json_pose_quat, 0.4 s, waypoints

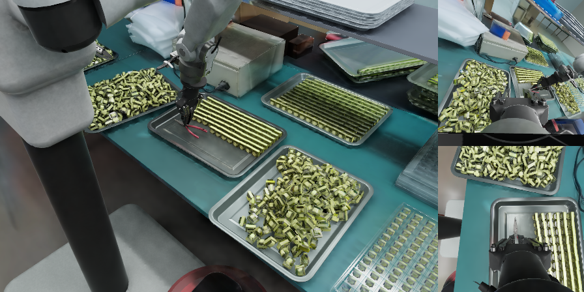R 389 -9 41, -1 21 -98, 100 6 0, 12. L 302 252 219, 60 -51 -62, -19 -84 52, 39. Camera -222 -745 764, 55 53 -65, 69 -72 0
{"right": {"position": [0.389, -0.009, 0.041], "rotation": [0.076, -0.682, -0.724, -0.071], "gripper": 0.012}, "left": {"position": [0.302, 0.252, 0.219], "rotation": [0.286, 0.899, 0.002, 0.332], "gripper": 0.039}}

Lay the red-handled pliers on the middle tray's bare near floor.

{"right": {"position": [0.390, -0.005, 0.015], "rotation": [0.076, -0.683, -0.723, -0.071], "gripper": 0.000}, "left": {"position": [0.305, 0.202, 0.199], "rotation": [0.421, 0.875, 0.094, 0.221], "gripper": 0.038}}
